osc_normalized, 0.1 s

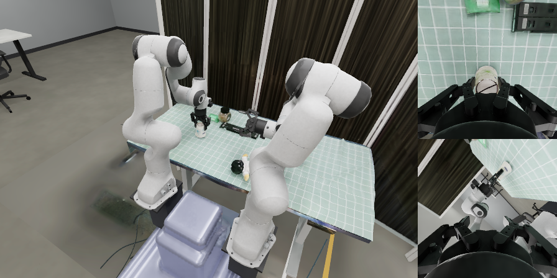R 390 25 254, -2 100 0, -71 -1 -70, 85. L 459 295 67, -1 -1 -100, 3 -100 1, 56. Camera -523 -323 910, 67 38 -63, 50 -87 0

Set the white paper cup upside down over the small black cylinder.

[0.000, 0.000, 0.000, 0.000, 0.000, 0.000, -1.00, 0.000, 0.000, 0.000, 0.000, 0.000, 0.000, -0.75]
